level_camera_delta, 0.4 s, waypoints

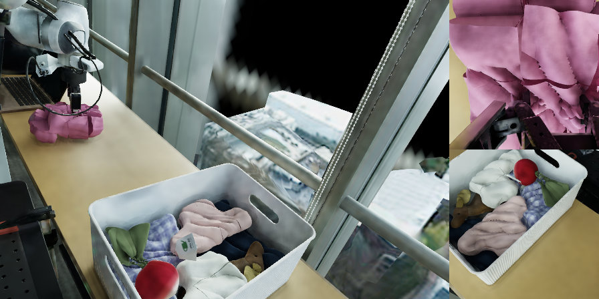R -424 479 917, -1 100 0, -48 -1 88, 47. Camera 554, 11 48 87, 97 -22 0

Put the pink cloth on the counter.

R503519507500503499461
